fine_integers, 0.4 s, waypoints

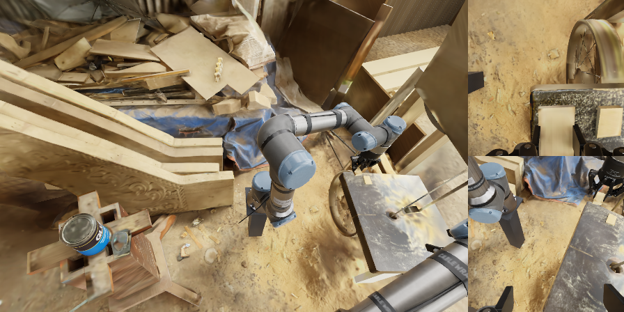R 429 -59 1005, -24 52 -82, 90 43 1, 87. L 450 353 730, -4 -1 -100, 100 1 -4, 33. Camera -155 -246 1698, 1 58 -82, 100 -2 0
42887,-5889,100505,-13870,-21910,-4448,8739,45042,35341,72993,-22018,-22142,525,3331

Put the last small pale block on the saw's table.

42884,-5888,100499,-13873,-21904,-4439,8760,45680,33660,70929,-22015,-22163,505,20
